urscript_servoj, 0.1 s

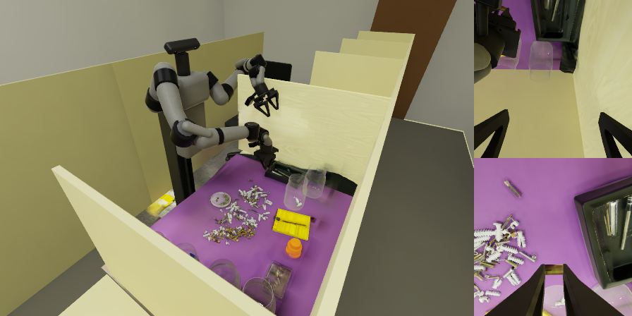R joints -52 22 -69 -100 -40 -2 -78, 406 61 106, 8 4 -100, 35 94 6, 17. L joints 46 105 106 -139 8 -43 -80, 360 172 343, 57 3 -82, -2 100 3, 89. Camera 785 -761 769, -46 69 -56, 83 56 0
servoj([-0.9068, 0.3878, -1.2091, -1.7460, -0.7012, -0.0331, -1.3690]) # right
rq_move(207) # right
servoj([0.8008, 1.8392, 1.8585, -2.4188, 0.1412, -0.7485, -1.3963]) # left
rq_move(4) # left

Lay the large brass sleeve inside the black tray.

servoj([-0.9048, 0.3815, -1.2074, -1.7423, -0.7058, -0.0269, -1.3674]) # right
rq_move(255) # right
